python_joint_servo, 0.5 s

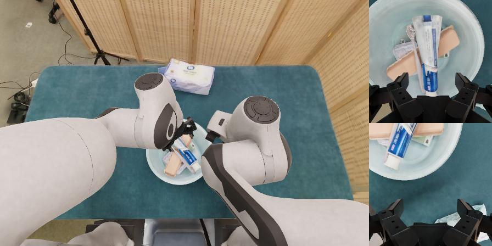R joints 9 -25 8 -167 6 142 -96, 319 -162 169, 0 1 -100, 89 -46 0, 85. L joints -6 -1 -25 -148 -28 141 -88, 348 -2 140, -18 -22 -96, 58 -81 8, 76. Camera 144 -17 859, 36 1 -93, 3 -100 0
right.servo_j([0.151, -0.434, 0.132, -2.912, 0.097, 2.476, -1.678])
right.gripper.move(0.085)
left.servo_j([-0.107, -0.025, -0.428, -2.579, -0.484, 2.461, -1.533])
left.gripper.move(0.076)

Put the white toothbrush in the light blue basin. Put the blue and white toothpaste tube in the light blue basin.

right.servo_j([0.151, -0.434, 0.132, -2.912, 0.097, 2.477, -1.678])
left.servo_j([-0.081, -0.303, -0.426, -2.607, -0.348, 2.272, -1.645])
left.gripper.move(0.085)
